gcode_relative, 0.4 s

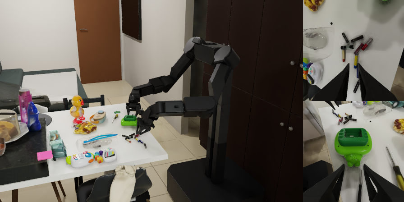R 521 -115 27, 37 72 -59, 89 -45 0, 49. L 570 199 52, 40 -33 -85, -91 -19 -36, 21. Camera 1034 1684 820, -32 -88 -34, -94 34 0

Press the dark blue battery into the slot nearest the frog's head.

T1 G91 G1 X0.0 Y0.0 Z0.0 A0.0 B0.0 C0.0 S49.6
T2 G91 G1 X-2.7 Y-0.6 Z-9.1 A1.2 B1.0 C-1.6 S22.1
